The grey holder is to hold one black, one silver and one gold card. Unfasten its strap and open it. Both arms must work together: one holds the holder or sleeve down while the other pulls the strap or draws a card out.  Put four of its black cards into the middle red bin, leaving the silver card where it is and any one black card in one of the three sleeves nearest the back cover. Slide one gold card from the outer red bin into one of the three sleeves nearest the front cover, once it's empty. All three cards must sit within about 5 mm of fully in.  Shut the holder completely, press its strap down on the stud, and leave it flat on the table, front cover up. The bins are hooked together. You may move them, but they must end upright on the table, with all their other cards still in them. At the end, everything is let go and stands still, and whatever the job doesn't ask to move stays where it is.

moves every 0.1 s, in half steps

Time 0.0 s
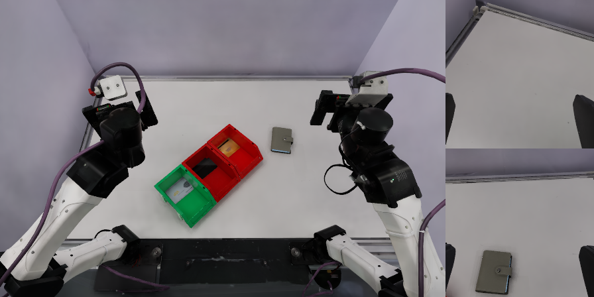C559 R574637363510513599599501490086 L440644364470511595595494531086

R493526515489506503500 L514518502491510501500
R489552530479510506500 L528536504482520505500
R486564538475514507500 L534544504479524506500
R485574541470516509500 L542552507475528507500
R488570538471520512500 L546558508473530506500
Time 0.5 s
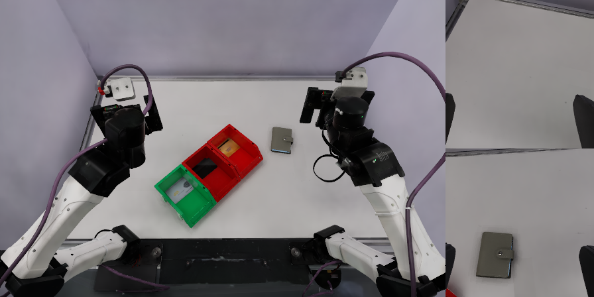C559 R571649370514529595599499486086 L445649364480520596598500521086

R492556531476520511500 L542554507473528506500
R493548529477522514500 L544558505473530506500
R490542532479522514500 L542558505472530508500
R490534531483522514500 L541550504475528507500
R490544532479522512500 L541554504472530508500
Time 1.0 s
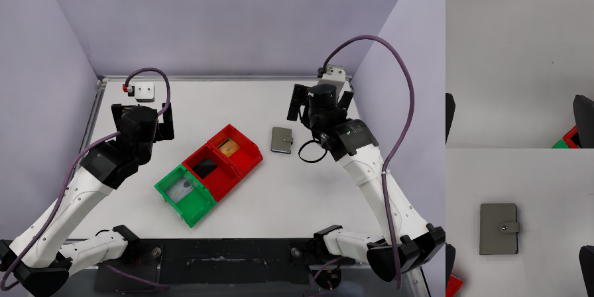C559 R568663377520547586597500477086 L452660365493535594600505505086

R489548534477524512500 L541554504472532508500
R490536532481522513500 L539546504477530507500
R491542535479524512500 L541546504475532507500
R494548534477524512500 L543546503475534507500
R492540531480522511500 L539542504477530507500
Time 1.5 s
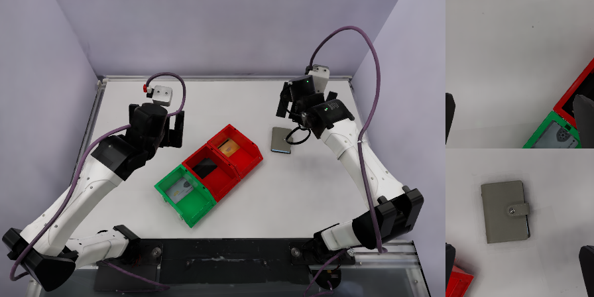C559 R564677384526564572594499467086 L460672365508553585598509485086

R491548535476522511500 L542542505477532506500
R491552535473522513500 L544538505477534506500
R492544533477520512500 L539530508480530504500
R497526518485516508500 L546534508477534506500
R502506501494510506500 L553534510475538505500
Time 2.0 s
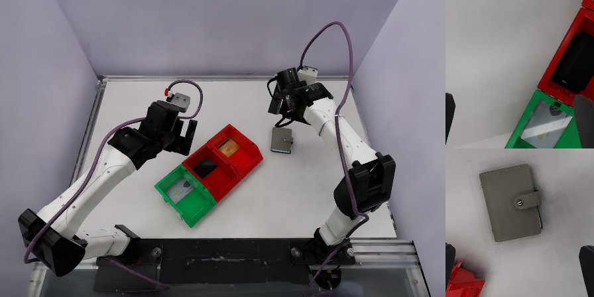C559 R561689391529576558591496459086 L467684365519569570593510466086

R506482495501508504500 L561536513474542502500
R504474499505506504500 L563540513472546504500
R506474500505506504500 L547520510483534501500
R506474500505506504500 L543514509484534499500
R506478500506504502500 L541506509488530498500
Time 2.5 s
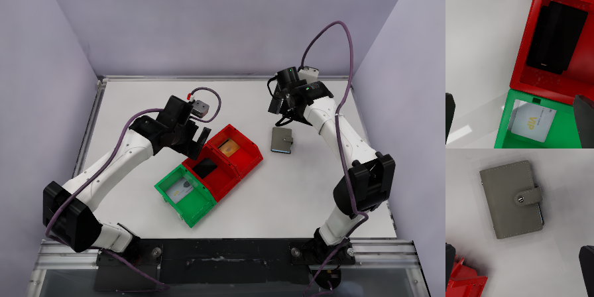C559 R561688391529576558590498457086 L475695365527582551584505446086

R504484499 L542506513488530498500
R505492497 L532502512492522498500
R503492497 L529500509492520498500
R503492499 L526494510494518498500
R503492499 L527492513495518496500
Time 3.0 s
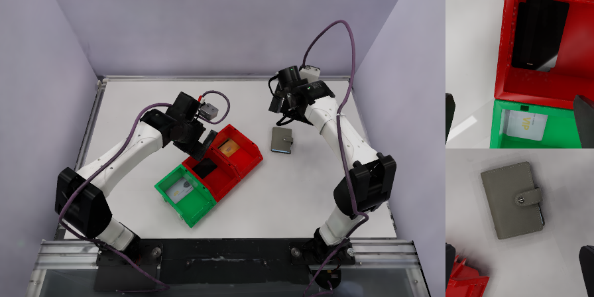C559 R562687390529576558590499457086 L479700366531587539578501437086

R503494499 L526494512495518496500
R502498501 L522494509497516497500
L522490511497514497500
L522490511499514497500
L522490511497514497500
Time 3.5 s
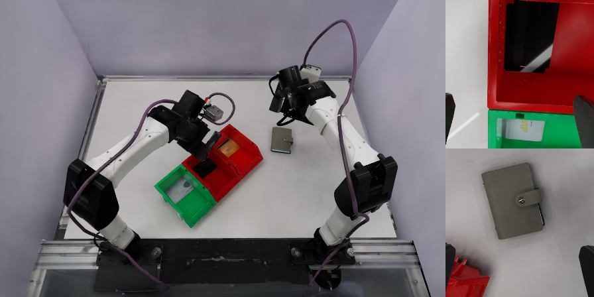C559 R562686390529576559590499457086 L481703366532589532573498432086

L518488510499512496500
L516482509501508496500
L514478509504506495500
L512476510506506495500
L511478512506506495500
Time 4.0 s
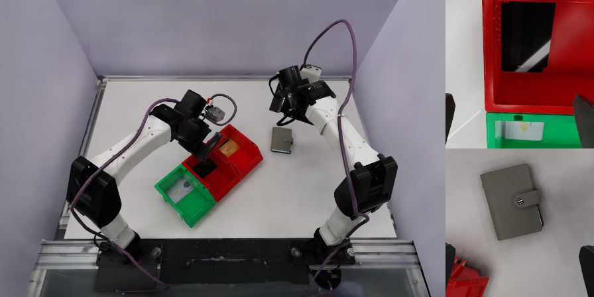C559 R562686390529576559590499456086 L482704366533590530572497431086

L511478512506506495500
L512480510504504495500
L509488505
L504498501
hold
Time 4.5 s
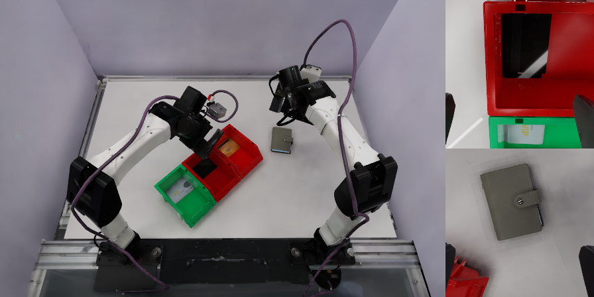C559 R562686390529576559590499456086 L483701367535588531570497429086

hold
hold
hold
hold
R502516501496514507460
R505532504491526514460
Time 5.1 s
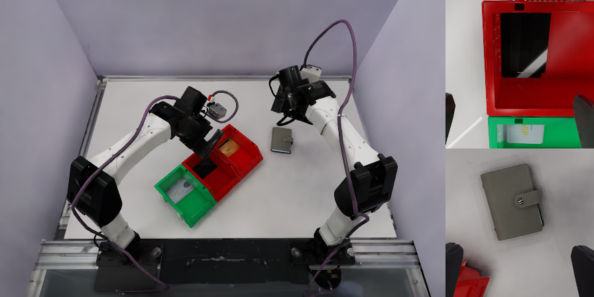C559 R562687390530576558589500455062 L483701367535588531570497429086

R507546504487538521461
R510558503483546526488
R507564498483548528493
R502562494482548530500
R497560495484548533500
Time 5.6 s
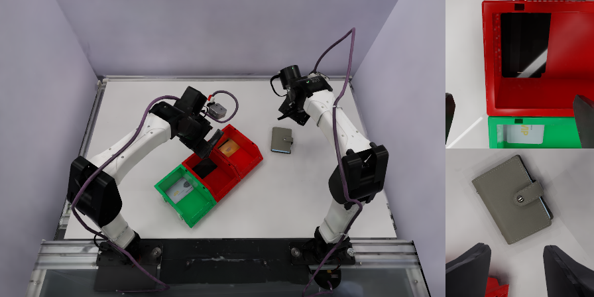C559 R564695392534583545574506433036 L483701367535588531570497429086

R495560496484548533500
R495562494483548535500
R496562492481548534500
R494558492481548534500 L488526511496500505460
R494556492482548532500 L480552523491500510460
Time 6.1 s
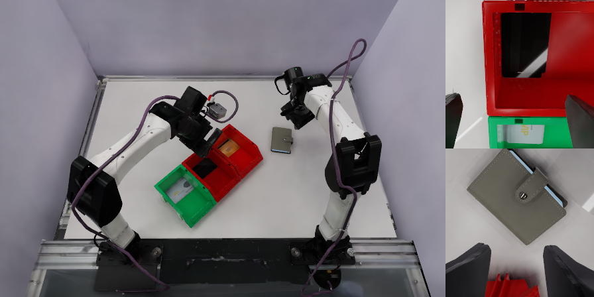C559 R566704393530591530551511415036 L483702367535589530570497429061

R490544491483536526500 L478556524491500510461
R491546489483538526500 L479568527490502512488
R492548491483540528500 L484566524493504508493
R495554490482544530500 L490566518496504505500
R497560491480548531500 L492572512
